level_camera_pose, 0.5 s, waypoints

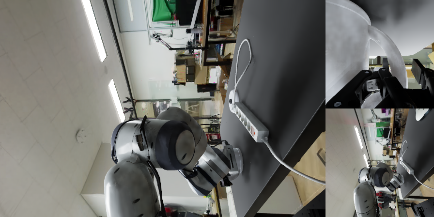R 1006 223 173, 68 54 50, -59 -2 81, 41. Camera 300, 97 -11 -20, 11 99 0
R752556293568554550441498581041

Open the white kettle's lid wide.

R745549288568555549442499581042
